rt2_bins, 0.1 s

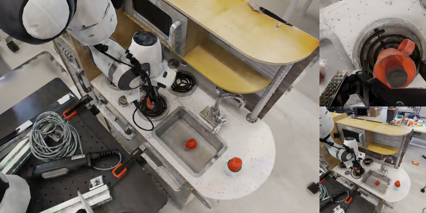R 554 54 46, 0 0 -100, 33 94 0, 77. Camera 242 -355 897, 33 38 -87, 76 -65 0

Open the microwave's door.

0 128 128 128 128 128 128 29
